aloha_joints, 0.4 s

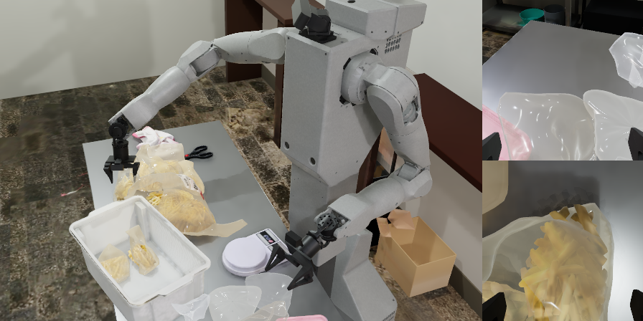R joints -14 -71 36 77 -15 -25 54, 498 -578 72, 15 18 -97, 79 -61 0, 83. L joints -30 3 4 -126 3 27 1, 448 252 183, 93 1 -37, 1 -100 -1, 89. Torso joints -135. Base. Head -42 63. Camera 1209 1013 1315, -52 -64 -56, -77 63 0
[-0.532, 0.047, 0.062, -2.195, 0.055, 0.471, 0.018, 0.99, -0.241, -1.236, 0.635, 1.348, -0.256, -0.442, 0.940, 0.92, -0.135, 0.000, 0.000, 0.000, -0.731, 1.101]

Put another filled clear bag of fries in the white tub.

[-0.532, 0.047, 0.062, -2.195, 0.055, 0.471, 0.018, 0.99, -0.265, -1.186, 0.652, 1.295, -0.223, -0.427, 0.944, 0.93, -0.135, 0.000, 0.000, 0.000, -0.730, 1.101]
